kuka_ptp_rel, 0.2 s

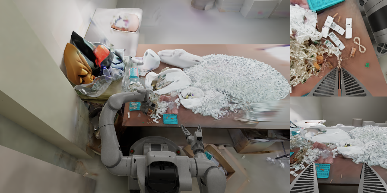R joints -144 5 8 -167 4 -25 7, 349 -260 198, 92 0 -39, 0 -100 -1, 119. L joints -29 18 131 -77 -36 22 -53, 543 94 27, -1 -1 -100, -92 39 0, 4. Camera -131 50 1296, 57 3 -82, 2 -100 -3

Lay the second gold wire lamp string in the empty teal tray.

R: GRIP(119.3)
L: PTP_REL {A1 -1.39, A2 -1.40, A3 -2.74, A4 -2.38, A5 -5.28, A6 9.80, A7 1.11}
L: GRIP(1.2)
